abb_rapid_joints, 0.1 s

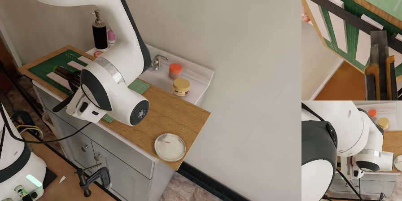R joints -11 0 -24 -163 63 98 25, 292 61 101, 23 94 -27, -81 3 -58, 31. Camera -36 -420 533, 63 34 -70, 53 -85 7
MoveAbsJ [-11.2,-0.1,-24.4,-162.7,63.1,98.1,24.5], vmax, fine, tool0;
g_MoveTo 31.2;

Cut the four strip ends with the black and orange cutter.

MoveAbsJ [-11.0,-1.3,-24.2,-163.9,63.3,99.2,25.0], vmax, fine, tool0;
g_MoveTo 12.3;
